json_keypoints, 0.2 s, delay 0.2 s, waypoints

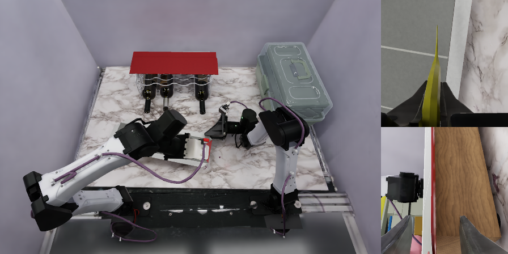R 294 -39 71, 10 99 -5, 18 -7 -98, 38. L 157 65 204, 14 -58 -80, -96 11 -25, 7. Camera -110 43 852, 49 -1 -87, -1 -100 0
{"right": {"points": [281.9, -158.6, 77.1, 288.3, -37.3, 99.5, 298.9, -41.3, 42.3]}, "left": {"points": [139.4, 134.6, 300.5, 143.6, 66.6, 200.7, 169.8, 63.6, 207.6]}}

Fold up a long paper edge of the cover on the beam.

{"right": {"points": [281.5, -177.2, 77.1, 287.4, -56.0, 100.2, 298.9, -59.8, 42.8]}, "left": {"points": [158.0, 192.2, 289.0, 166.6, 126.1, 188.8, 186.3, 126.0, 192.5]}}
